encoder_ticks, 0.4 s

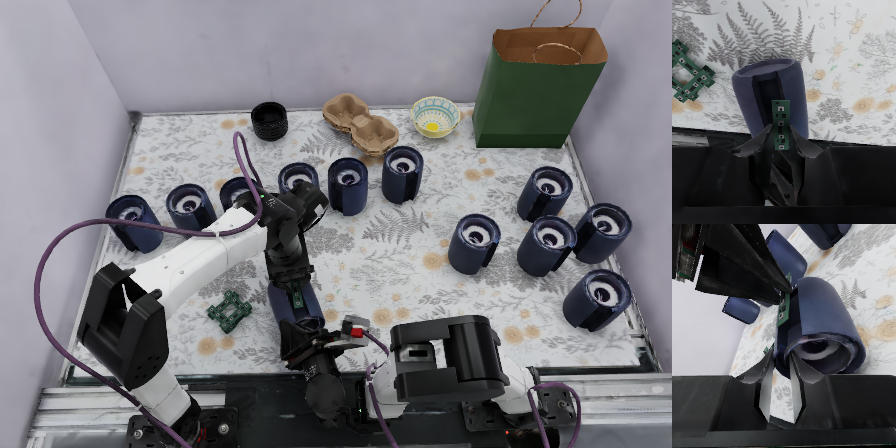R joints 89 120 41 74 74 55, 162 98 85, 97 25 -2, 15 -64 -76, 16. L joints -42 96 78 -63 -7 -50, 230 88 116, 20 -1 -98, 14 -99 4, 16. Camera -178 11 952, 54 -1 -84, -6 -100 -3
3066,3412,2519,2885,2895,2668,16,1567,3145,2939,1330,1967,1484,16

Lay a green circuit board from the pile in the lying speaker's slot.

3058,3418,2518,2870,2882,2670,0,1566,3141,2939,1331,1944,1463,0
